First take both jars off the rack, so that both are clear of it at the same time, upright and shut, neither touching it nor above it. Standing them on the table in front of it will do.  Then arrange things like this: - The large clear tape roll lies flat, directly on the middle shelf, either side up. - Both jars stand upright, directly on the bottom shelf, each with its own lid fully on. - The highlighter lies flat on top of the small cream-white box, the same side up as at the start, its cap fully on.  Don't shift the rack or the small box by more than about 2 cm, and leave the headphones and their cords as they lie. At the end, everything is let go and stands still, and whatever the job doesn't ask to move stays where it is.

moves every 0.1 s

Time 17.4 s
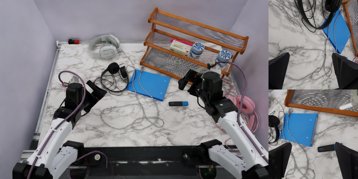C561 R564691369490547587592537490089 L456709358524563574566434536090

R508498504502503497491
R516496507505507493491
R527492512508512488493
R536488517511516484500
R541483520514518482500
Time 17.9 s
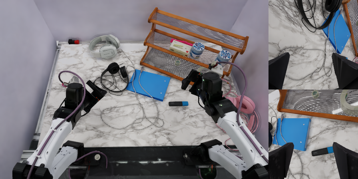C561 R570691371502545590594529484081 L456709358524563574566434536090

R544481522516519481500
R547481522516520480500
R547480523517520480500
R547478523518520480500
R547476522518520480500
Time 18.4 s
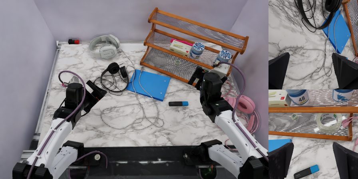C561 R585690378528529591594511468080 L456709358524563574566434536090

R544476523518519481500
R542475524519517482500
R537482527515513486500
R532486526512510490500
R526487525509507494500
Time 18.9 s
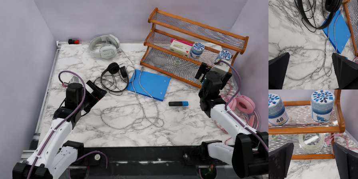C561 R598691386547514587588498453080 L456709358524563574566434536090

R519487521508504495500
R512484516508502497500
R509482515507501498500
R508481515507501499500
R508483515506501499500
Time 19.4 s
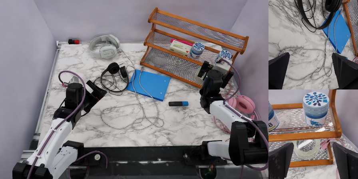C561 R604693390551512585586496449080 L456709358524563574566434536090

R508483515505501499500
R507482515506500499500
R507481515506500499500
R507482515505500499500
R505481514505500499500
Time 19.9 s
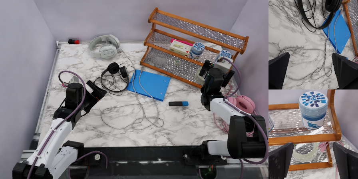C561 R606695392552513584585495448080 L456709358524563574566434536090

R503480512506500499500
R501480510506500499500
R501481508506500499500
R501481508506500499500
R501481508506500499500
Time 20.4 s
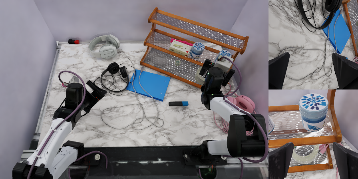C561 R607694393552512584585495448080 L456709358524563574566434536090

R501482507505500499500
R501488505504500499500
R501494502
hold
R500502500
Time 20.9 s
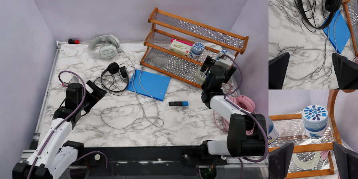C561 R607689395552508585585497448080 L456709358524563574566434536090

R500502500
R500502500
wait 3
R504502509500499500500
R509503518501498500500
R514504526
R514503527501497500500
R511500524502497500500
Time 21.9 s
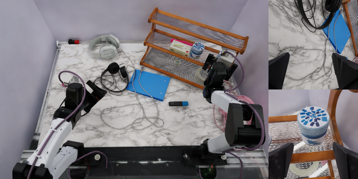C561 R612693401552510585585496448080 L456709358524563574566434536090

R508497521502497500500
R506496518502498500500
R505496515
R504497511
R504498508
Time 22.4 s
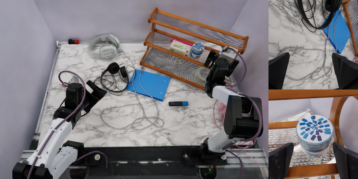C561 R615694407551510585586496449080 L456709358524563574566434536090

R504498508
R505497509
R505497509
R504497508502500500500
R502497505
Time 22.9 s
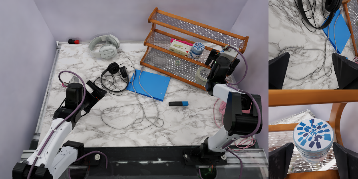C561 R617695409551510585586496449080 L456709358524563574566434536090

R500496503
R500495502
R500495502
R500495502
R500496502
R500497501
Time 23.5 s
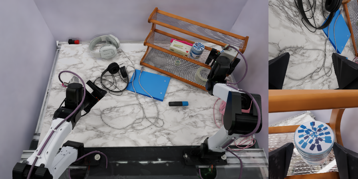C561 R617694410551509586586497449080 L456709358524563574566434536090

hold
hold
hold
R500501500500500500464
R500501500500500500464
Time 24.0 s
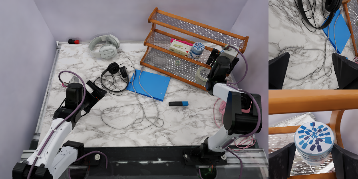C561 R617693410551508586586497449065 L456709358524563574566434536090

R500501500500500500475
R500501500499500500485
R500501500499500500485
R500501500499500500485
R498498497
R497495494
R496491492
R494486491
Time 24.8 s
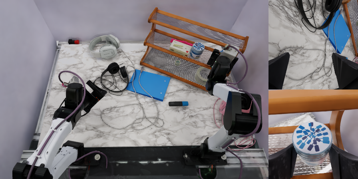C561 R617693410551509586586497449060 L456709358524563574566434536090

R495486491
R497487493
R497488495
R497489496
R497488497
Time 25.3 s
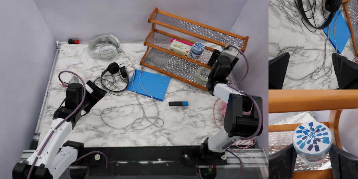C561 R617693409551511585586496449060 L456709358524563574566434536090

R497487497
R497488497
R497491498
R497496499
hold
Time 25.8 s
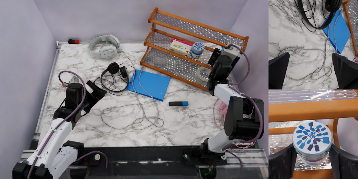C561 R616689408550509586586497450060 L456709358524563574566434536090

R500503500
R501503500
R501502500
R501502500
R501502500
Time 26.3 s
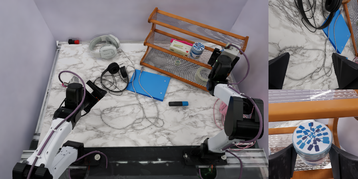C561 R616689408551509586586497449060 L456709358524563574566434536090

R500502500
R500502500
R500502500
R500502500
R495501489499501500490
R490499479
R486500465498504501490
R486502453497507501490
R490507454496509501490
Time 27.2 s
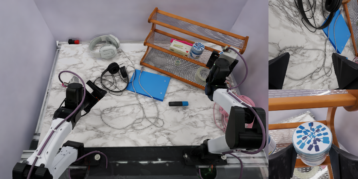C561 R611686400553508585585496447060 L456709358524563574566434536090

R493512452494514502490
R496517450493518503490
R497520454492518503490
R495518453496519504490
R493518452499520505490
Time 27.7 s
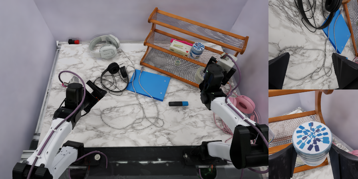C561 R606685386565510576576498435060 L456709358524563574566434536090

R490531455500516505490
R490541460502512505490
R497541470501509503490
R500545477501507503490
R500541483504505503490
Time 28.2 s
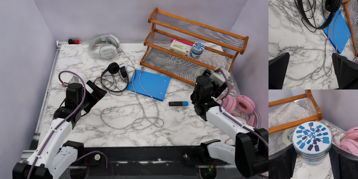C561 R602694375571512570570501429060 L456709358524563574566434536090

R499545485504504503490
R498550485502503502490
R498548485503502502490
R498540486504502502490
R499540485503502501490
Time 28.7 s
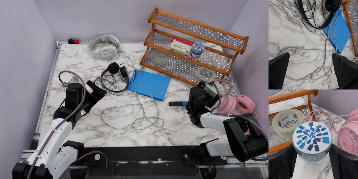C561 R600713370571513569569501428060 L456709358524563574566434536090

R500535487502502501490
R501533487
R502529488501502501490
R502523490502502501490
R502518491
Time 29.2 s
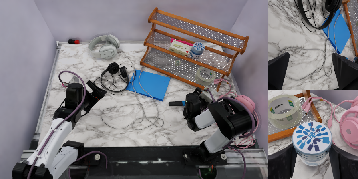C561 R599724368571514569570500428060 L456709358524563574566434536090

R504515490501502500490
R504514489
R505514488498502499490
R505514487497502499490
R505514487496501499490
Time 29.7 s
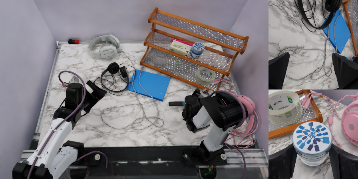C561 R599727368571513569569501428060 L456709358524563574566434536090

R506515487495501498490
R506516486495501498490
R506513487496501498490
R505510488497501499490
R505507489497501499490
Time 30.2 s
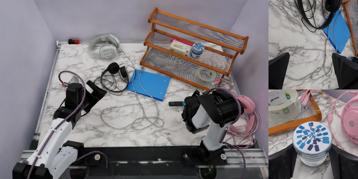C561 R599730367571514569569499428060 L456709358524563574566434536090

R505507489497501499490
R505507489496501499490
R505507489496501499490
R504506491497501499490
R503505493
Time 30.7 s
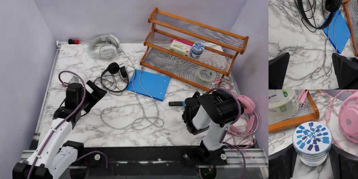C561 R600731365571515568569498428060 L456709358524563574566434536090

R502503496
R502503497
R501502498
R501502499
hold
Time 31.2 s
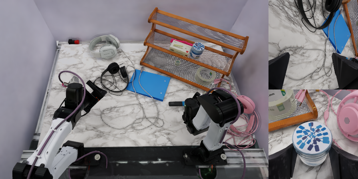C561 R600731365572515568569497428060 L456709358524563574566434536090

hold
hold
hold
hold
R500500500500500500528
R500500500500500500528
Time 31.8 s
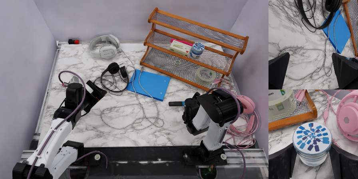C561 R600732364572515568569497427074 L456709358524563574566434536090

R500500500500500500525
hold
hold
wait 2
R498495496497500499500
R496491491495501498500
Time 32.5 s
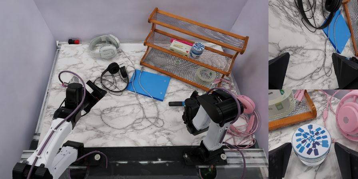C561 R600731364572515567568496427087 L456709358524563574566434536090

R495483489494501497500
R494479487494501497500
R497478488493501496500
R497475490493501496500
R494466499495498497500
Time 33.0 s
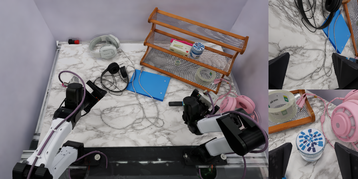C561 R598721361572515568569495428087 L456709358524563574566434536090

R490457506498495499500
R487458515499488499481
R484462521500481499481
R484473526497475498486
R484477530497471497500
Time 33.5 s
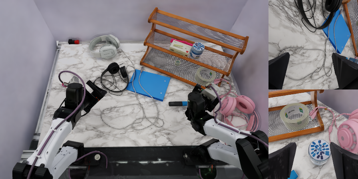C561 R594709365562515577578497438069 L456709358524563574566434536090

R485474533499469498500
R482470536502466499500
R480464537504465500500
R478461538506465500500
R477460537506464499500
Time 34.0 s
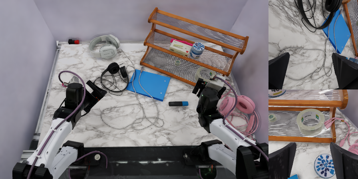C561 R594704374540517590592497460069 L456709358524563574566434536090

R476461535505464498500
R477462533505463498500
R477464533505463498500
R481463533506465497500
R484460534507467497500
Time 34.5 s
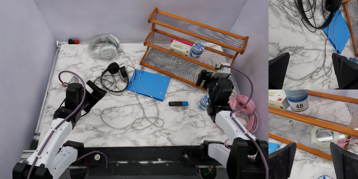C561 R592694387506515599600499494069 L456709358524563574566434536090

R486464538508474497500
R488470537508480497500
R489478534508486497500
R493478529509490497500
R494475525510493497500
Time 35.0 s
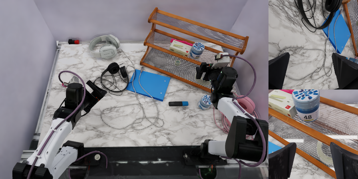C561 R590695398490517598599501510069 L456709358524563574566434536090

R495474522510494497500
R494475518510495497500
R495477516509495497500
R494477515509495497500
R493477516509495497500
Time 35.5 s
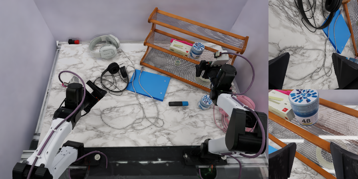C561 R590696402490518598599501510069 L456709358524563574566434536090

R493477516508495497500
R492477515508495497500
R493475512509495497500
R493475510509495497500
R494475508509495497500
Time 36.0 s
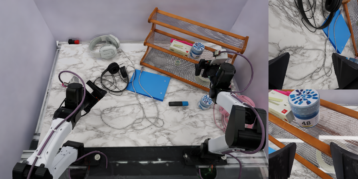C561 R590697404489518598599501511069 L456709358524563574566434536090

R494475508509496498500
R494475508509496498500
R494475508508496498500
R494478507508496498500
R495484505506496498500
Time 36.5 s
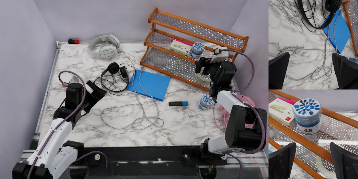C561 R589692405487512598599499513069 L456709358524563574566434536090

R497492502503498499500
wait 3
R501502499
R500502499
R500502499
R501502499
R501502499
R501502499
R501502499
R500505509
R498507518501501500500
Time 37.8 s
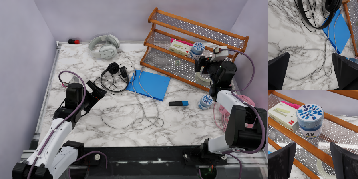C561 R588690407485510598599498516069 L456709358524563574566434536090

R496513528
R496516530
R498510525
R500502522503502500500
R500496520504502500500
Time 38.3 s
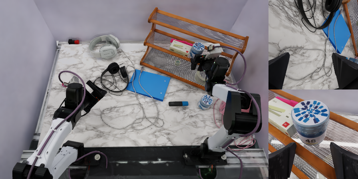C561 R585698416484513598599498516069 L456709358524563574566434536090

R499497516503501500500
R500499514
R500499512
R500498513
R500497510
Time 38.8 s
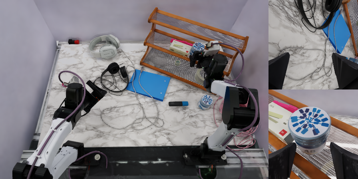C561 R585698420484513598599498517069 L456709358524563574566434536090

R500498509
R500497509
R500497511
R500498510
R500498507
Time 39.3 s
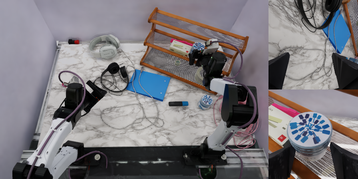C561 R584698423484512598599498517069 L456709358524563574566434536090

R501499504
R501498503
R501498503
R501498503
R501498502
R501497502
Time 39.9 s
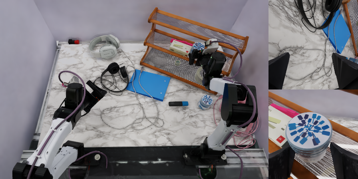C561 R585698424485512598599497516069 L456709358524563574566434536090

R500497501
R500498500
hold
hold
hold
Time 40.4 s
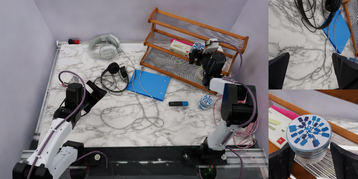C561 R585698424485510598599497516069 L456709358524563574566434536090

hold
R500501500500500500476
R500501500500500500475
R500501500499500500482
R500501500499500500485
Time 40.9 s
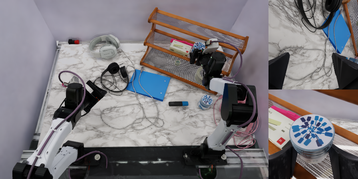C561 R585697424485510598599497516060 L456709358524563574566434536090

R500501500499500500485
R500501500499500500485
R505500498499505500490
R508500497499510500490
R513499494499517500490
R516498490499521500490
R516498489499519500490
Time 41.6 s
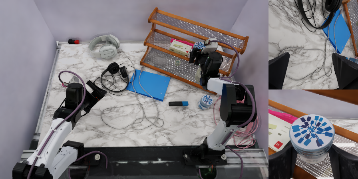C561 R586697425497511599600497504060 L456709358524563574566434536090

R514497485499518500490
R512496483499517500490
R509495481499516501490
R504494483500512501490
R502493485501509501490
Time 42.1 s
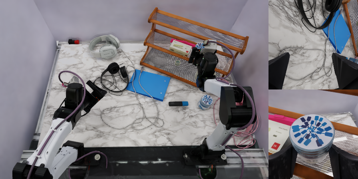C561 R588697422513511598599497487060 L456709358524563574566434536090

R501494487501506500490
R501495489500504500490
R502496490
R502495490
R502495491
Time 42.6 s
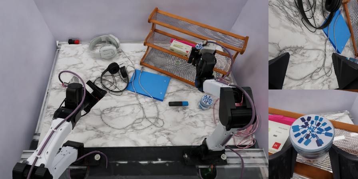C561 R588697421517512598599497484060 L456709358524563574566434536090

R501495491
R501495491
R501495493
R500497496
hold
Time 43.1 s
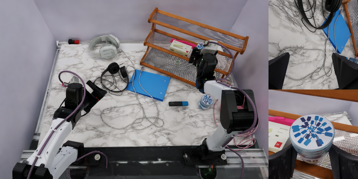C561 R588694419517510598598497483060 L456709358524563574566434536090

R500505499
R500504499
R500503500
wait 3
R499498492
R498495482499501500490
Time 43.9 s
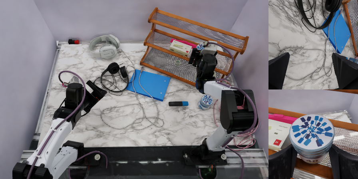C561 R588696418517512598598497483060 L456709358524563574566434536090

R499497468497504500490
R501494459496508500490
R503496461496509500490
R498495463496511500490
R491493465496512501490
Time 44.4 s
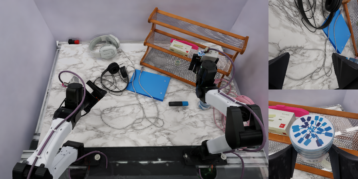C561 R586692404524514596597496477060 L456709358524563574566434536090

R487493468495512501490
R481491472500511503490
R481494475503511504490
R483514481504508504490
R487531486503506503490
